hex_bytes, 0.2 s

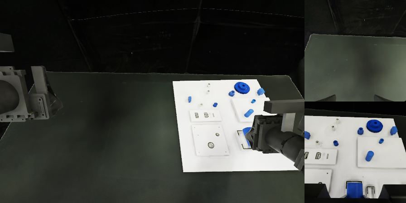R 313 473 177, 0 69 72, 100 -3 2, 28. L -265 305 194, 0 67 75, 100 -1 1, 73. Camera 539, -1 83 56, 100 2 0

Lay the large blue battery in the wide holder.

7FA7FE804800800800FFF80080080080080080004A
